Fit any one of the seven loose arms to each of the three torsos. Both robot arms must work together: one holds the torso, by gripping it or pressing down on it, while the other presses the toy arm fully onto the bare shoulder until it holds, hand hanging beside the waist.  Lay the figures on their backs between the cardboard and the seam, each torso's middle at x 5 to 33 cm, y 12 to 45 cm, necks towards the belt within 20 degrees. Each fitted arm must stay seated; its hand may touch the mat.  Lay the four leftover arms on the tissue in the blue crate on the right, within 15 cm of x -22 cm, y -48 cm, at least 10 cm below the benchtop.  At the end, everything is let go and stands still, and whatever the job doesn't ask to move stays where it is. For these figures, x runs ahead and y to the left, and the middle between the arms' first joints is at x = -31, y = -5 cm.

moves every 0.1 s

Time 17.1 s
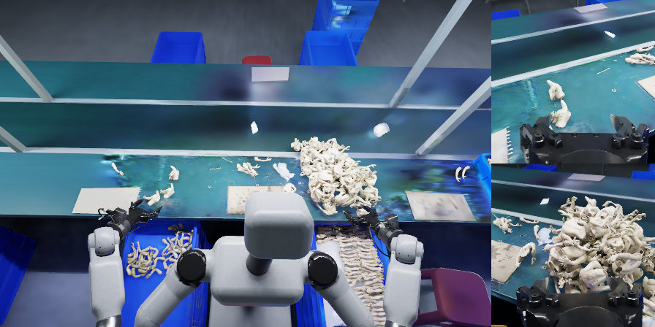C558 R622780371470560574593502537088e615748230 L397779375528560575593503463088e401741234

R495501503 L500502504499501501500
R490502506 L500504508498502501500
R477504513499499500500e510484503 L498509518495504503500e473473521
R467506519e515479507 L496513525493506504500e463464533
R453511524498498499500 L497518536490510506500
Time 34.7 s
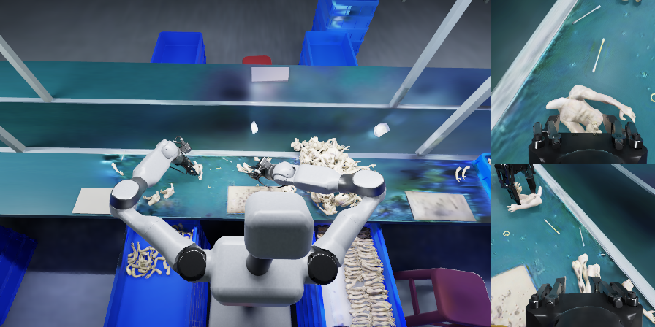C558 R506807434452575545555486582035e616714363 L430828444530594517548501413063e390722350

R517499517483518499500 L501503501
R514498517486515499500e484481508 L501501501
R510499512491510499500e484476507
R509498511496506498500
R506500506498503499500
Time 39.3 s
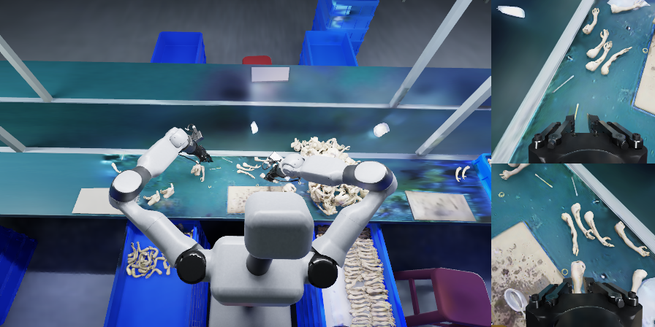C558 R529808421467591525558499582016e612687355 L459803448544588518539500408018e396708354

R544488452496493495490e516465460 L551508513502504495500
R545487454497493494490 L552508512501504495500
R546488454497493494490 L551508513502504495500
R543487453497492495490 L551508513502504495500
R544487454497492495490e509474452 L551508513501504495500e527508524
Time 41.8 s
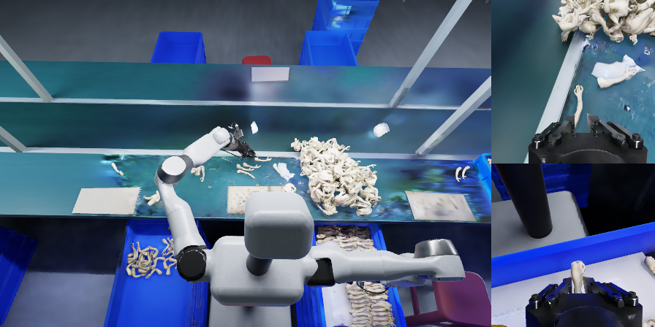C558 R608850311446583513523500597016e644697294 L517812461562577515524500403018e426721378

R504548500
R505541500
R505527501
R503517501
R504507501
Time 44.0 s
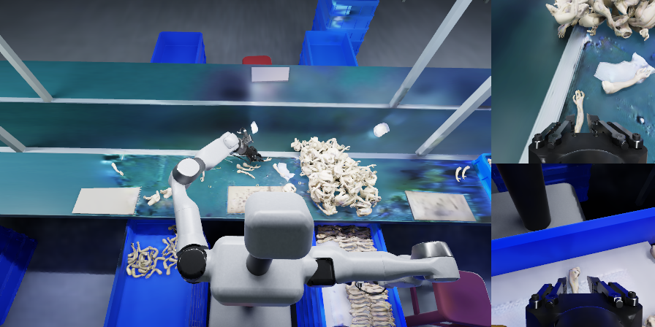C558 R610857311447584513523500597030e646704295 L529826463563576515523500403018e437731382

R496448500 L509513504
R496451500 L504508503
R495457499 L502507502
R496470499 L501504502500500500482
R497481500 L500502501500500500482
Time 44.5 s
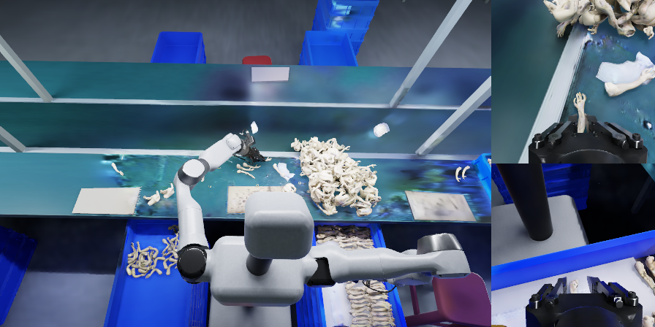C558 R610837311447584513523500597030e639685295 L531829464563576514523500403011e441734383

R497492500 L499500501501500500489
R498497500 L499500501501500500489
R498499500 L499500501501500500489
R498499500
R498499500
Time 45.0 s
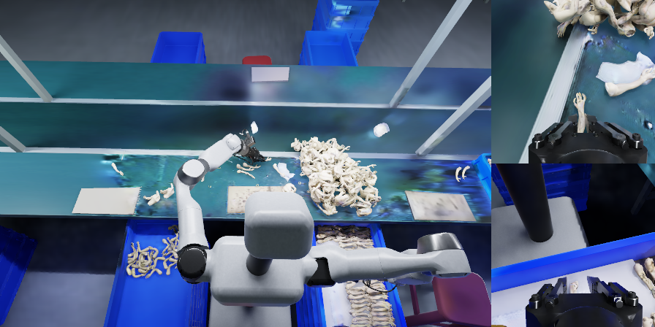C558 R609836311447584513523500597030e638684295 L531829465563576515523500403011e441734383

R498499500
hold
hold
hold
R498496504499500499513 L500496500
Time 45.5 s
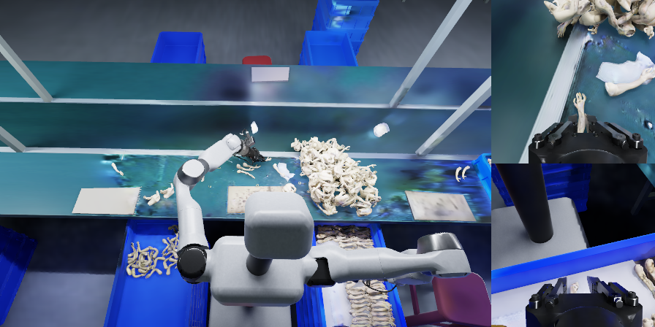C558 R609835311447584513523500597032e637682295 L531829465563576515523501403011e440734382

R496493509499501498513 L500492500
R490485521498502495509 L499482499499499500490
R485479529497503493500 L499473499499499499490
R477469541497503491500 L496466497499497495490
R472465545496503490500e469463497 L493466493498494492490
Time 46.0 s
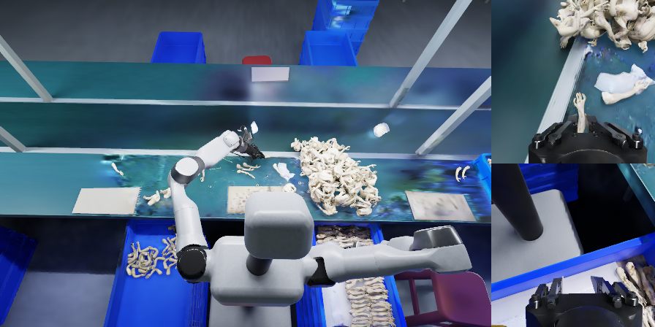C558 R604825325459591510530502595042e628670296 L529819464565574517526498404011e434729381

R469462549496503490500e468466497 L486470488496491488490
R470462550497504489500 L485471484495490484490
R471462550497503489500 L480473481494487482490
R471463548496502489500 L479475479494486480490
R473464549496503489500 L480475477494487479490
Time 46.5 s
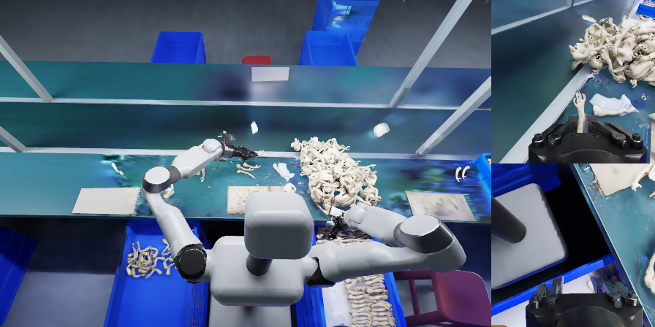C558 R591806350479598505539504592042e615657298 L518805458579554528544480413011e409729369

R474464550496503489500 L479476477494487480490
R472466549497503493500 L479475478494486480490
R469469549497504497500 L479474478493486480490e466500465
R464476545497506505500 L479475477493487480490e470496466
R460480544498507510500 L477477478494487481490
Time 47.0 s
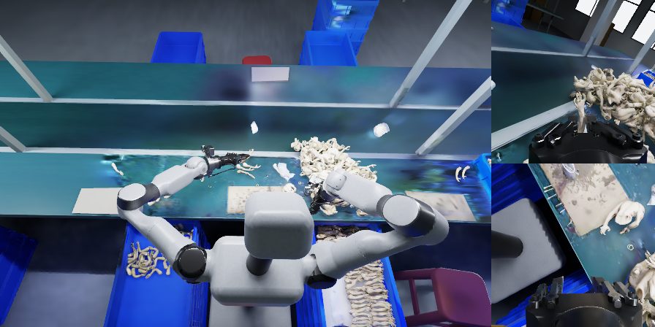C558 R574792372481598499547510587042e609655311 L506791449585528545553454429011e390732351

R455485539498509518500e506510526 L477477479494486481490
R449489536499510523500e515518525 L478477478493486480490
R449492533498511526500 L478475479494486480490e482492469
R447493533498510528500 L477476479494486480490e485489472
R447493533498510528500 L479478478494487482490
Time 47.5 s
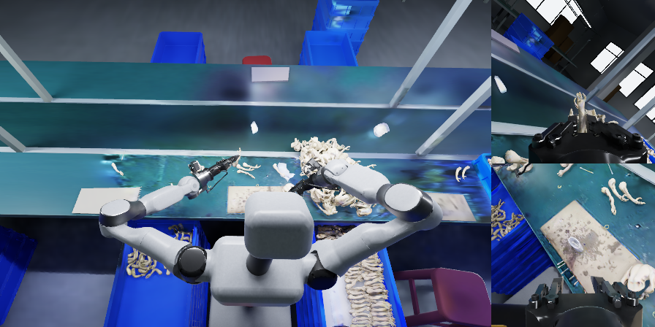C558 R546786390440580503552536578042e618667324 L492779441576506565549429449011e380731335

R447494532498511528500 L480478479494488482490
R447494532498511528500e527550528 L484482483495490484490
R447495530498511528500e522553530 L487484486496492487490e495492488
R446493531498511528500 L493489490498495492490e498489496
R447495530498510528500 L496493493499497495490
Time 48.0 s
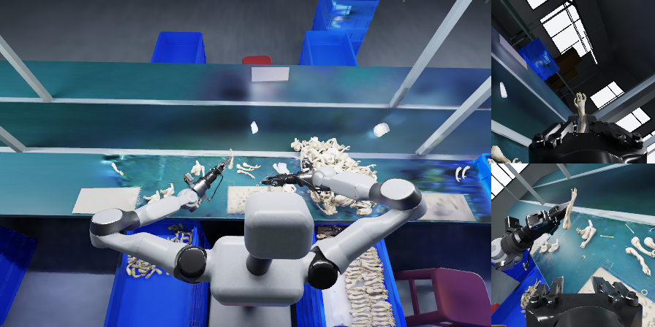C558 R518781406410540517540562567042e627691340 L485771434565495576539416462011e377728326

R447496530498510527500 L499496497499499497490
R447497529497510527500 L500498499
R453497524497508524500e486556537
R461499521498507520500e485554530 Le502493505
R474498517499506514500 Le502492506
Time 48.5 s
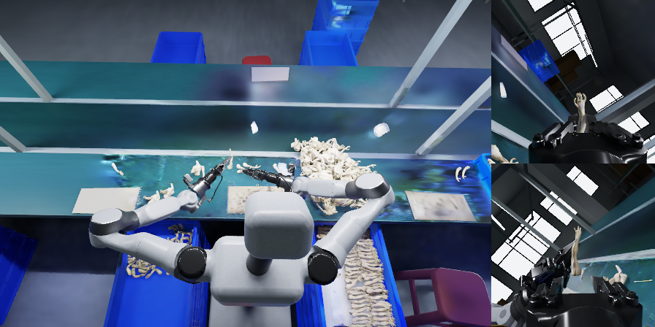C558 R494778419405501530520577560042e621714359 L484771434564495577538415463011e377727326

R483500510499503509500
R494500506500502504500
R499502502
hold
hold
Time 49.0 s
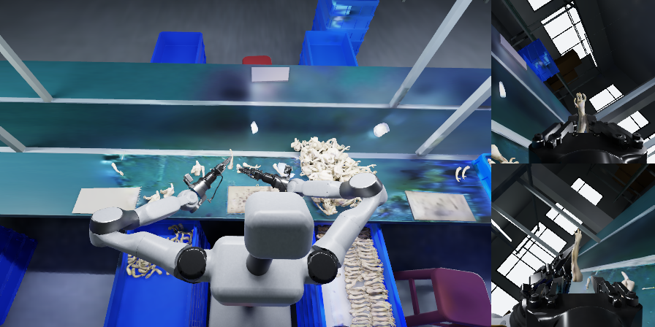C558 R491778421406495533517578560042e619720362 L484771434564495576538415462011e377727326

hold
hold
hold
hold
R496499503498499499500
R492498505496497499500
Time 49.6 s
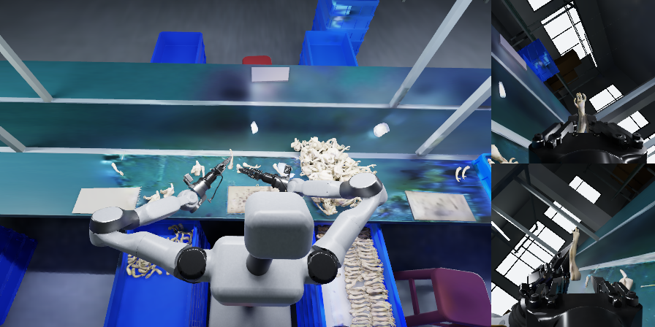C558 R491779421405497532517580558042e618719362 L485770434564495576538415462011e377726327

R486494508495496500500
R483493509494496499500
R483495507497497499500
R485496506
R488500504
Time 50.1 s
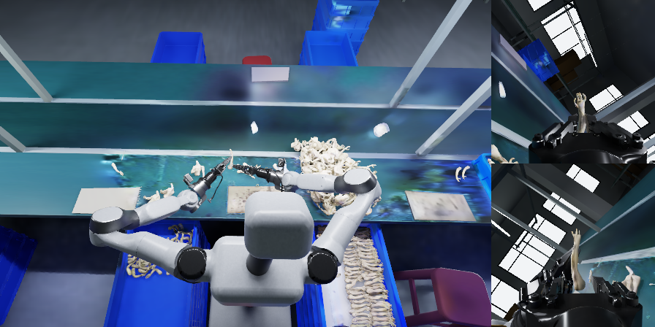C558 R483777424404500527515583554042e613718366 L485770434564495576538415462011e377726327

R490499504
R495499503500501501460e499505501
R498499501500501501460e502505499
R500501500499500500469
R500499500500500500484
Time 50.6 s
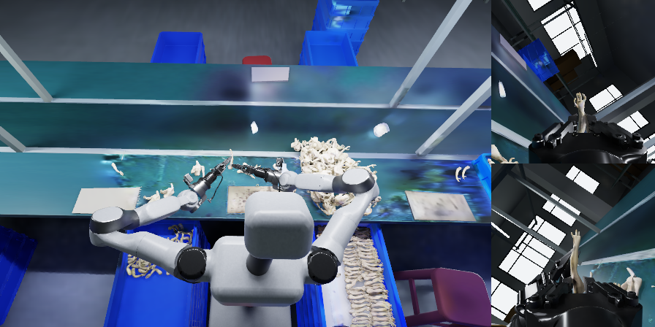C558 R481777425404499528515583554017e612719367 L485770434564495576537415462011e377726327

R500499500500500500484
R500499500500500500484
R500500500
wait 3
L500500500500499500524
L500500500500500500524
L500501500500500500520
L500501500500500500506
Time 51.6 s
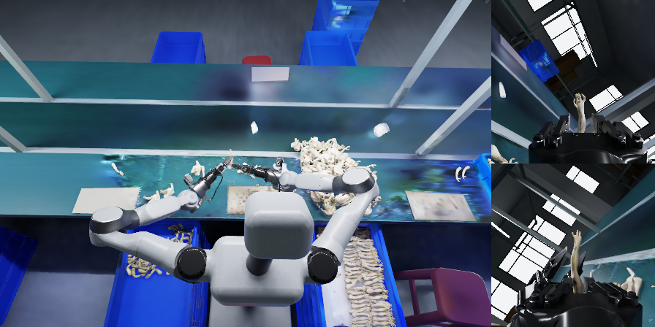C558 R481777425404499528515583554017e612719367 L484770434564494577538415462033e377726326

hold
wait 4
L496500495
L492500491
L482503483500502503500
L475505477501504505500
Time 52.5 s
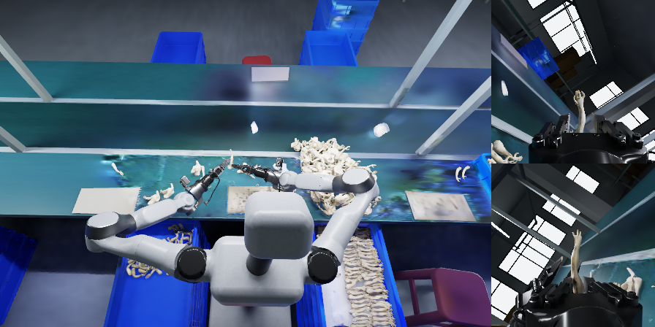C558 R481777425404499528515583554017e612719367 L480771429566496575539417461034e375726320

L465508480503508509540
L462511484504512513540
L452513493506514518540
L449515496507516521525
L447514499507517522513
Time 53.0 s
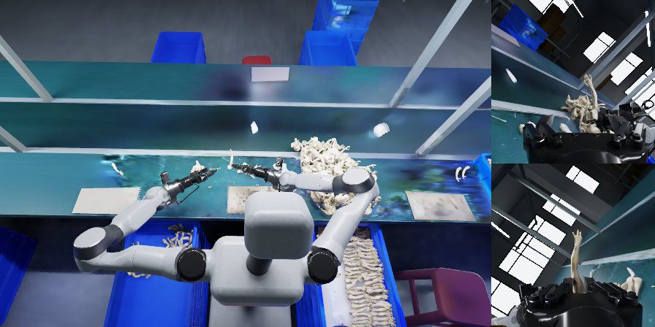C558 R481777425404499528515583554017e612719367 L462779420584512554547434442085e372725306

L447513500507517521505
L448513500507517521500
L449514499507518522500
L450513499507518522500
L450514499507518522500
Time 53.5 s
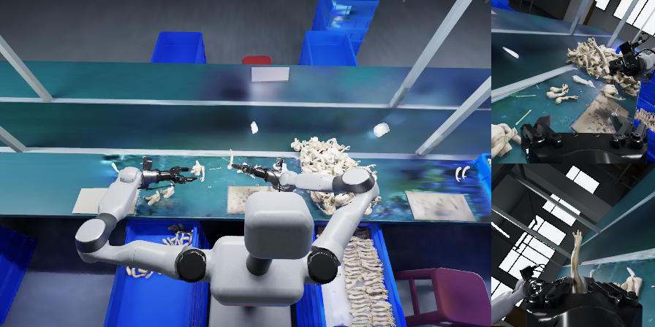C558 R481777425404499528515583554016e612719367 L438787417588541525542460418087e373722313

L451514499508518521500
L451513499508518521500
L451515497507518522500
L452514496506518522500
L452514496506518521500
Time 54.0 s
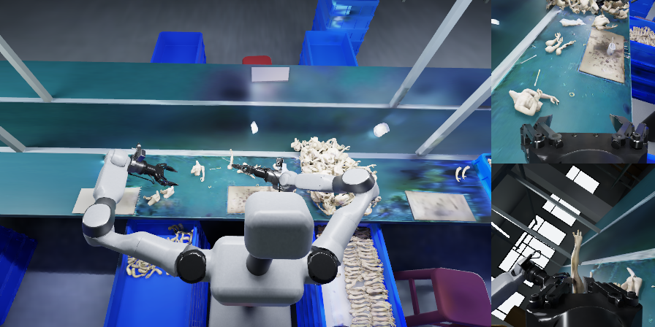C558 R481777425404499528515583554016e612719367 L414795414571570504520485403087e377718325

L452514496507518521500
L453515495507518521500
L455514494506519521500
L461511495505517519500
L467509496505514516500e503486501
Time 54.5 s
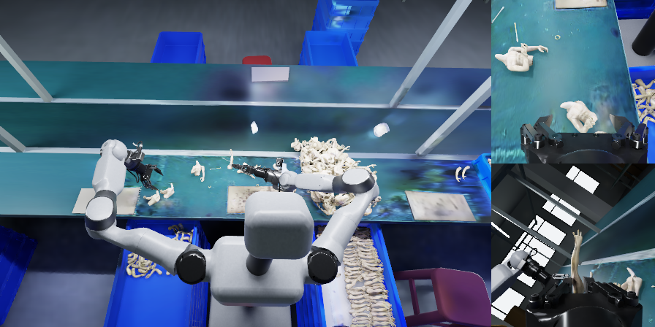C558 R481777425404499528515583554016e612719367 L391803411542591495491499400087e379714329

L479506498504509510500e502486500
L487504496501506506500
L494502498500503503500
hold
hold
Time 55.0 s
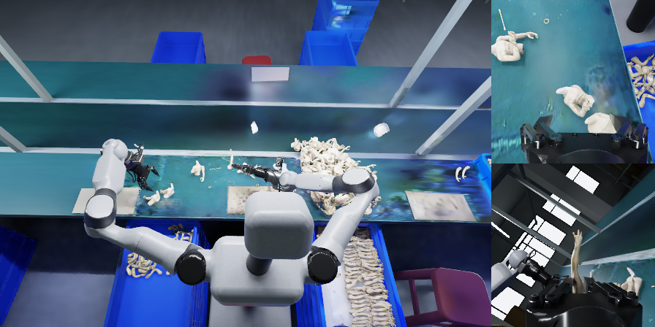C558 R481777425404499528515583554016e612719367 L387804410534594494484500401087e380711329

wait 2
L502506500
L505512500
L509525497
L512534496
L514539494
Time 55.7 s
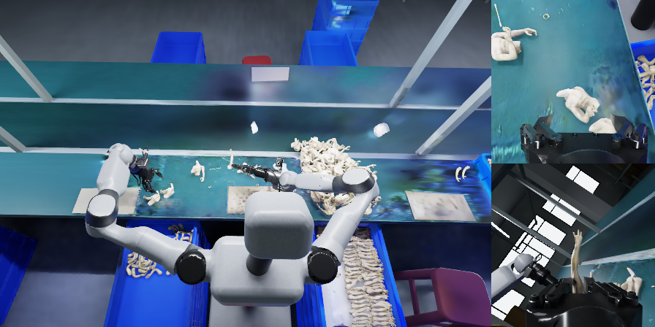C558 R481777425404499528515583554016e612719367 L390814411534594495484501401087e380712331

L514539495e503501509
L512534495e504501509
L511530494499500500500
L507521496
L504514496
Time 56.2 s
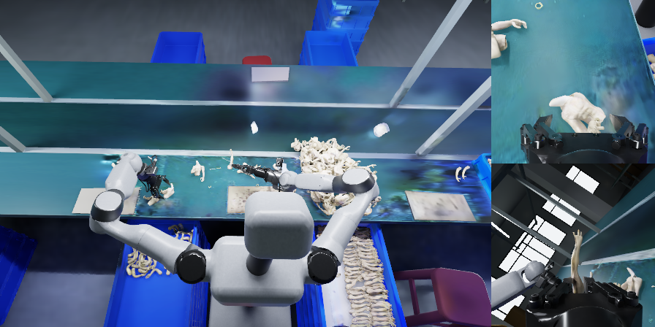C558 R481777425404499528515583554016e612719367 L395828410534594495484501401087e381714334

L502506499500500500460
L501503499500500500460
L500501499500500500460
L499501499500500500460
L499501498500500500460
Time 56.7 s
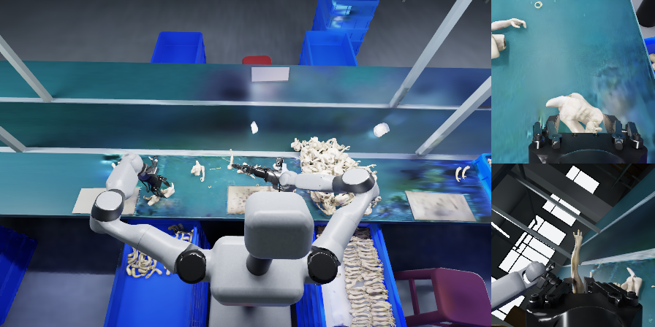C558 R481777425404499528515583554016e612719367 L396829410534594495484501401063e381714334

L500501498500500500460
L500501499
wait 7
R499500499503499499490 L500498499
R498501498505498498490 L500494499
R497504496512497495490 L500485499
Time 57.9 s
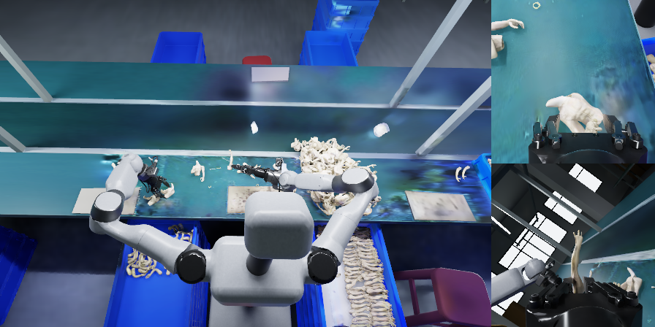C558 R481777424403500526516579559016e611719367 L396828409534594494484500401063e381714333

R496505495518496493490 L501476502
R495507493523495491490 L506472504
R495508492526495490490 L512472505
R494509492527494490490 L521475506
R494509492528494490490e491492504 L527478506
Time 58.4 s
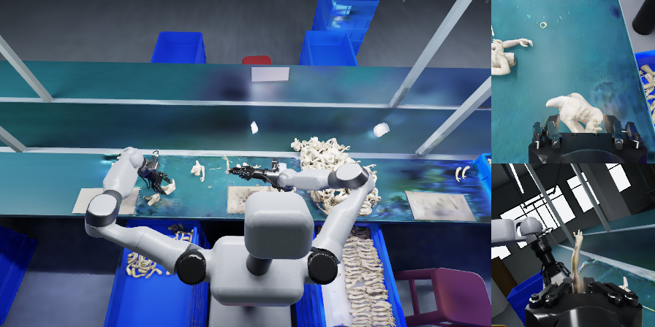C558 R478781420402507517518543588016e606713370 L401817409534594495484500401062e380711330

R494509493528494489490e494493502 L536483505
R494507493528494490490 L542487506
R493506491528493490490 L549490507e507486509
R493509490527494490490e496492501 L553491507e509486512
R494508490527494490490e502497498 L552492505500500500490
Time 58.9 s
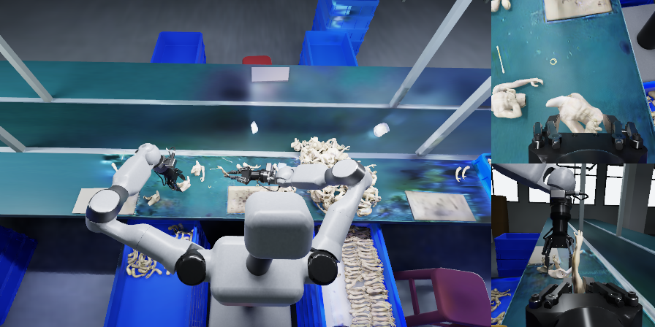C558 R475787416403519513511490599016e602708371 L422813411534594495485500401062e382706333

R494506491527494491490 L552493505
R492506490528493490490 L550492506
R492507489528493490490e502497498 L547493505
R494508489527494490490e508503497 L538495504
R494505491526495491490 L531496503
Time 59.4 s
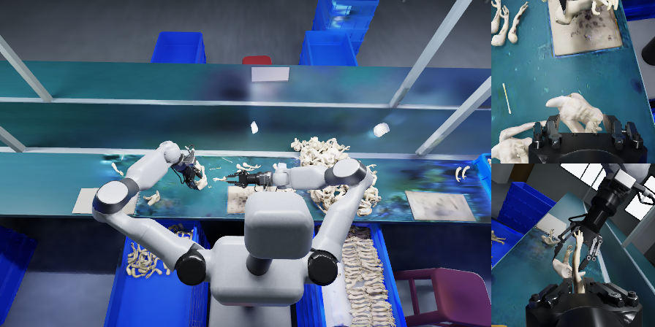C558 R472791411406531515494443582016e601706371 L444811413534594495485500401062e387703340

R491505488527493490490 L521496503
R492506488528493490490 L514497502
R493508489527493490490e492492501 L507497502
R493508488527493490490e492494502 L504498502
R491506490526494491490 L502498502
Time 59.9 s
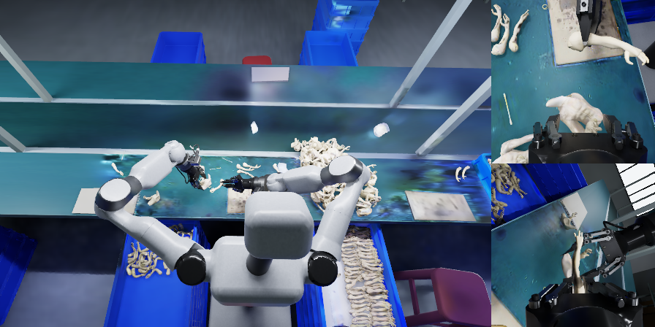C558 R468795408411540522472414543016e596701372 L448810413534594495485500401062e388702342

R490507489524494492490 L502498502
R488509494519495493490 L502497502
R486510499514496495490 L502497502
R486507504507497497490e489509507 L501498502
R489507507503499499490e497514506 L501498502
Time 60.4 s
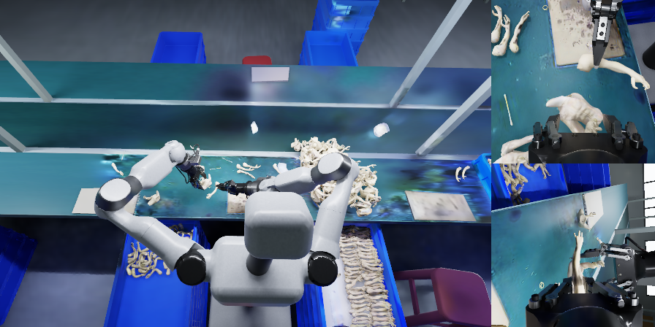C558 R462800406414543526461410518016e588700375 L448810413534594495485500401062e388702342

R493502506
R497501502
R499499500
R499498500
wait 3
R496501501500501502490
R493504502500503503490
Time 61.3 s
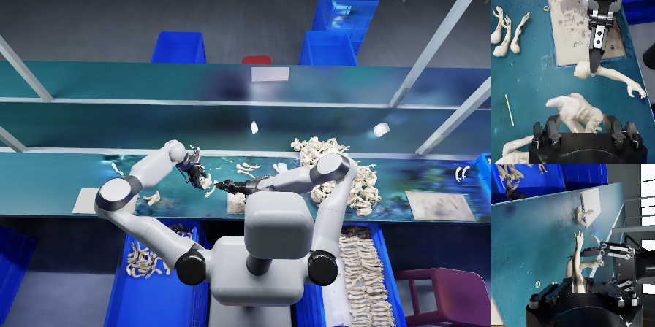C558 R460801408413541528463409517016e587704376 L448810414534594495485500401062e388702342

R491508502500504504490
R489508503500504505490e501527506
R491507504500503503490e502524504
R493505505
R494503506
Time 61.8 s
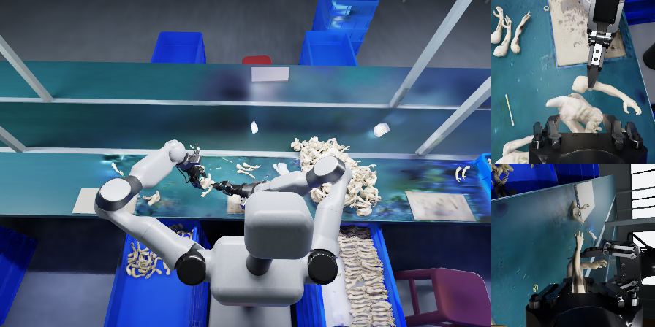C558 R456803410413536532468407518016e587713379 L448810414534594495485500401062e388702342

R493505505
R493504505e501512502
R493504504e502513501
R494503504 L502500498
R494503504 L503500498
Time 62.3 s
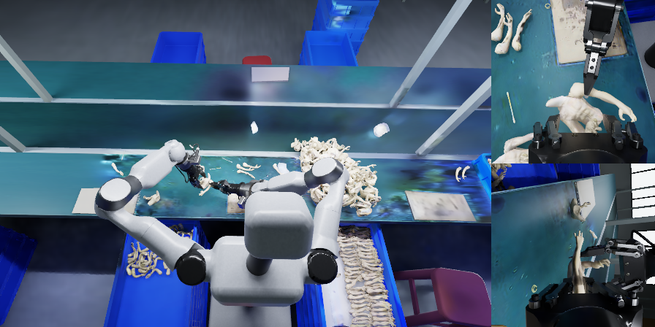C558 R453805412413536533468407518016e586717379 L447810414533594496485501401062e388702342

R496502502498500497490 L503500498
R498502501497500495490e503499499 L504499497
R499501501499504495490e503502499 L506498497
R499501501501507496490 L506498496
R498501500503506500490 L506498496
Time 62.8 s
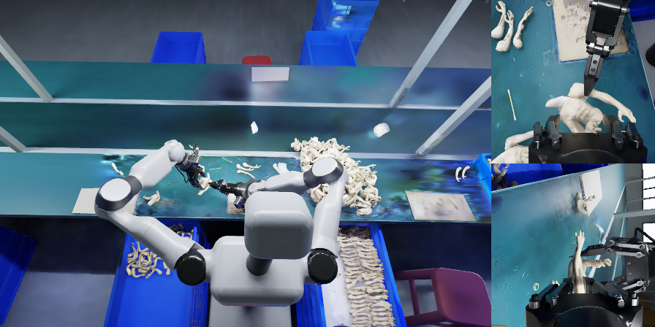C558 R452805412417541537464409521016e586718379 L447810415533594496486501401062e388702342

R498501500505504505490 L506498496
R499501500505500508490e509527499 L506499495
R500502499504497508490e512526498 L507499495
R500500500501494507490 L507498496
R500499500499492506490 L506498496
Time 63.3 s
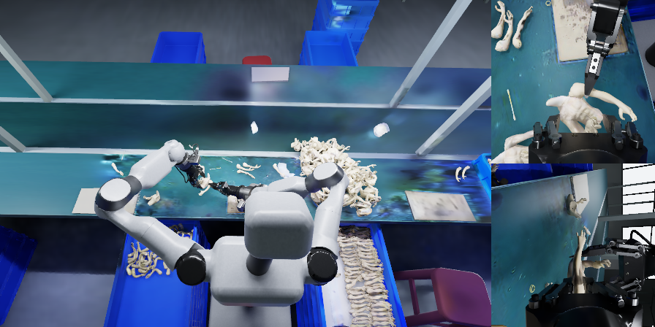C558 R453806412411529536474404514016e589725379 L447810415533594496486501401062e388702342

R501499501497491502490 L506498496
R501499501496492499490 L506499497
R501499501495494495490 L506499497
R501499502495496493490 L506499497
R500499502496500492490 L505499497
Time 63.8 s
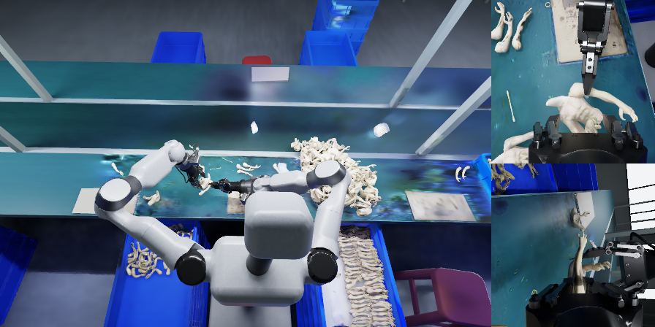C558 R453805411410536523468407519015e589721379 L447810414533594496486501401062e388702342

R499500502497503492490e499491499 L504499498
R498501501500506495490e501501500 L504499497
R499501501503508499490 L505499497
R500501500504505503490 L505499496
R500501500503501505490 L505499496
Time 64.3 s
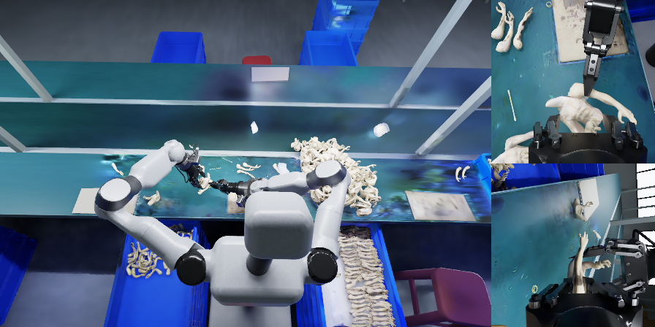C558 R452805412413538532466408519015e589721379 L447810415533594496486501401062e388702342

R501501499502500503490 L505499496
R502500499 L505499496
R503499498 L505499496
R504498498e507503498 L504499497
R503498499e507503498 L503499498
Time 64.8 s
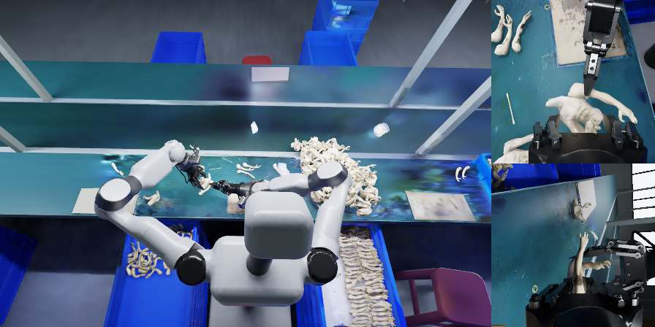C558 R454805411413536532468407518015e591723378 L448810414534594496485501401062e388702342

hold
hold
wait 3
R500499500500500500516
R500499500500500500516
R500500500500500500514
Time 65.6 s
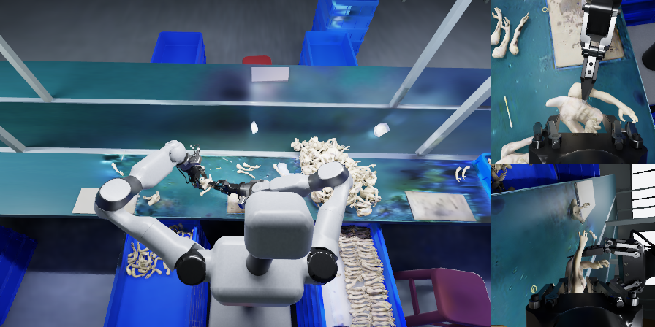C558 R454804411413536532468407518028e592723378 L449810413534594495484500401062e388702342

L497501503
L497501503
L498500502
hold
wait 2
R505498498
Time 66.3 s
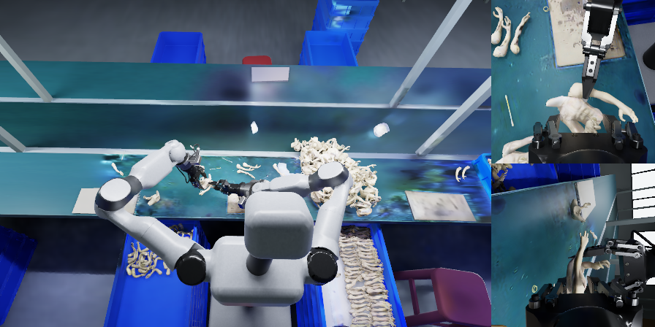C558 R454805411413536532468407518030e593723377 L449810413534594495484500401062e388702342

R510496497
R520493496497502500500
R527491495495503500500
R531494501490507498489 L496501502501498500490
R531497506486511497489 L492502503501497500490
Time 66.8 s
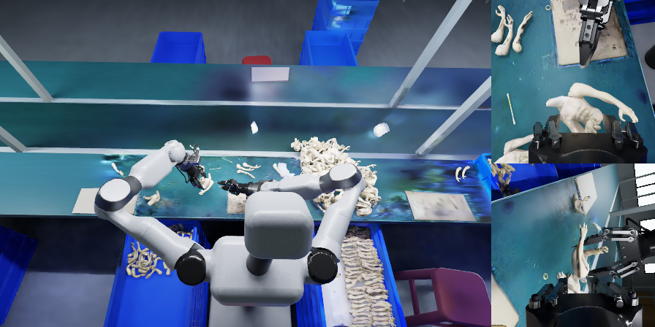C558 R467803411416542535468410531025e602719373 L448810414534594496486501401062e388702341

R528498512483515498492 L483503506500493500490
R527500517480517497500 L475504510500489500490
R526502520479517497500 L464507514500484500490
R526500523479518497500e513499492 L457509516499482500490
R527502523479518497500 L451510519500480500490
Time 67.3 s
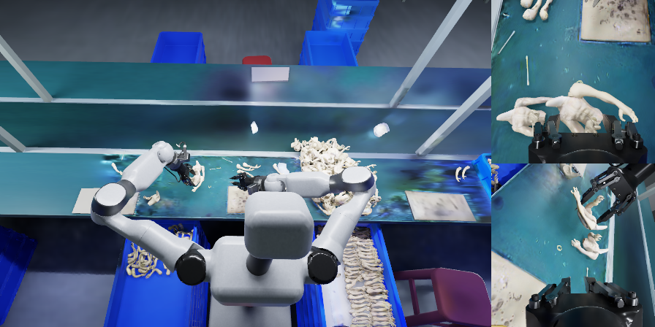C558 R481805419431561539479432570020e610716368 L432812421533594505510501400062e385705338

R527501523479518497500 L449509520500478500490
R528502524479519496500 L450511518500479500490
R527500526480519497500 L452511519500480500490
R527501526479518497500 L459514515500483500490
R528502526479518496500 L466517512500486500490
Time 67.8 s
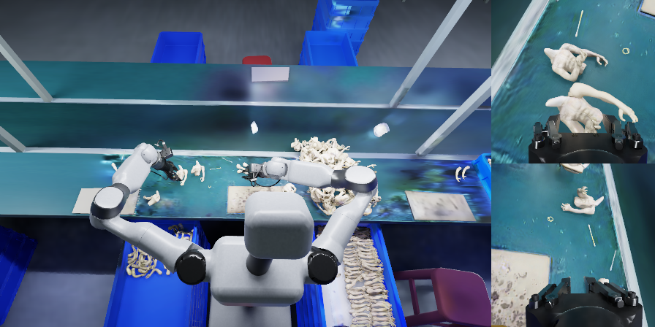C558 R496808429448580530503467594020e610714368 L410818430530594516542502409062e383709336

R528500527480519496500 L478520508500491499490
R527501526480519497500e482481508 L485522505500494500490
R524501523482516497500e479478508 L494521502500497500490
R524501523486514496500 L500518500
R516501516491510498500 L502512500
